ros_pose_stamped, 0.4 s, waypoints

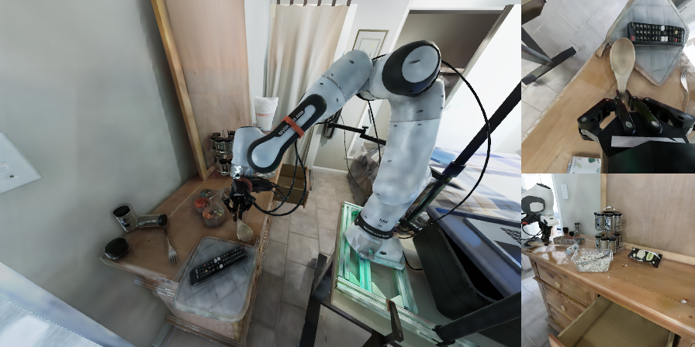R 491 265 327, -7 34 -94, 57 79 24, 16. Camera 234 598 801, 38 -75 -54, -88 -47 4
pose: {position: {x: 0.4912, y: 0.2651, z: 0.3266}, orientation: {x: -0.286, y: -0.942, z: -0.152, w: 0.086}}
gripper: {position: 0.0159}

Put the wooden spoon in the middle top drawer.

pose: {position: {x: 0.4339, y: 0.2774, z: 0.3993}, orientation: {x: -0.274, y: -0.947, z: -0.150, w: 0.078}}
gripper: {position: 0.0000}
